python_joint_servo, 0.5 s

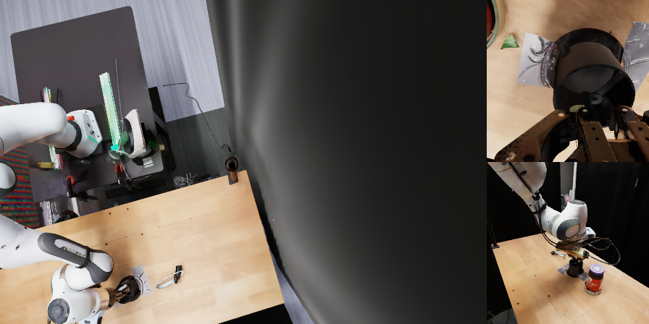R joints -5 35 15 -108 -5 154 -20, 669 120 67, 17 12 -98, -49 87 3, 18. Camera 452 654 1256, -18 4 -98, 21 98 0
arm.servo_j([-0.095, 0.604, 0.263, -1.890, -0.092, 2.685, -0.343])
arm.gripper.move(0.018)

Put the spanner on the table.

arm.servo_j([-0.071, 0.663, 0.236, -1.851, -0.106, 2.710, -0.339])
arm.gripper.move(0.000)
